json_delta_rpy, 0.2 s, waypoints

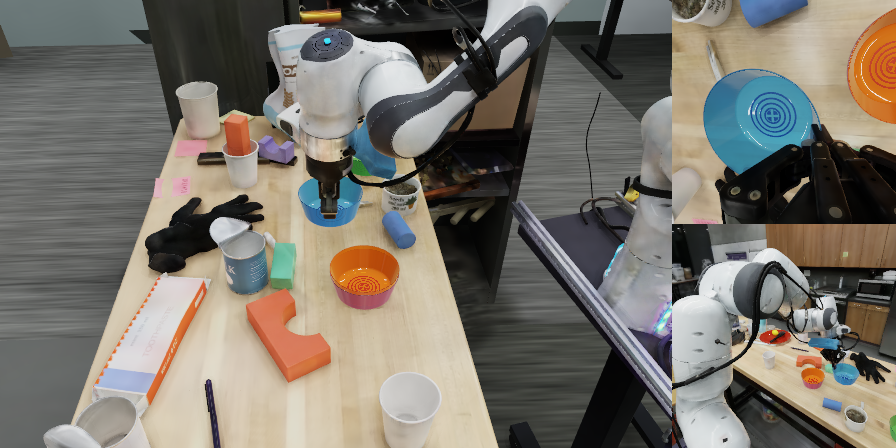R 548 -179 113, -6 -22 -97, 23 94 -23, 2. Camera 730 610 716, -19 -77 -61, -97 24 -1

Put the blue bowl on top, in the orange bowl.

{"arm": {"position": {"x": -11.0, "y": 41.8, "z": 16.0}, "rotation": {"roll": -0.5, "pitch": 0.2, "yaw": -1.9}, "grip": 0.00}}
